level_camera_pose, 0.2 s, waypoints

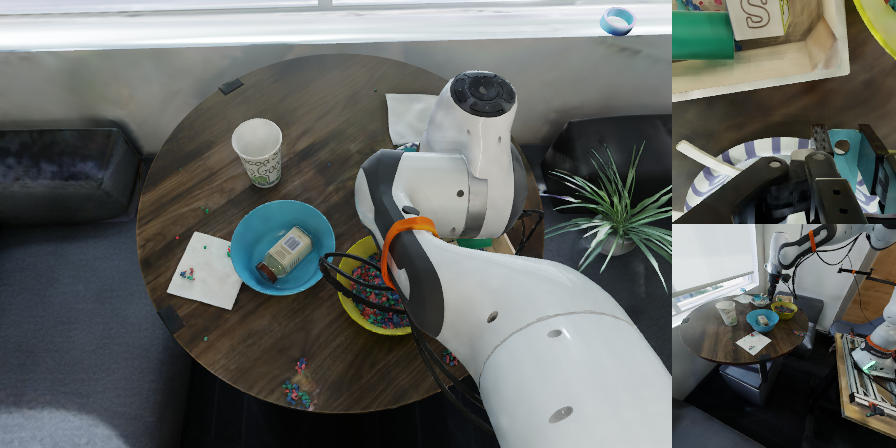R 145 722 400, -2 99 13, -99 0 -12, 21. Camera 796, 0 89 46, 100 0 0
R536681350498599513401500488021

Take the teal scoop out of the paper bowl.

R537669349498599510401499486000
